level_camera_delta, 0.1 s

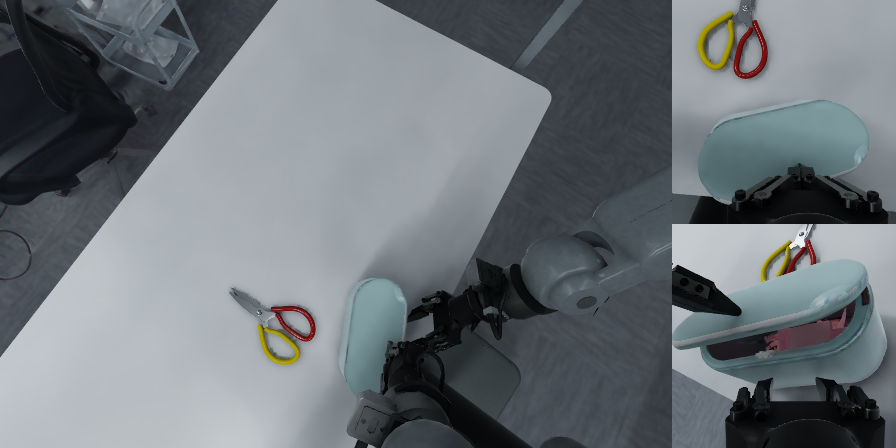R 157 681 -67, -51 79 -34, 12 45 88, 51. L 105 588 -75, 3 96 28, 34 -27 90, 0. Camera 762, 2 98 21, 100 -2 0

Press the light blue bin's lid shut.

R500500500500500500499 L507508497500500500500
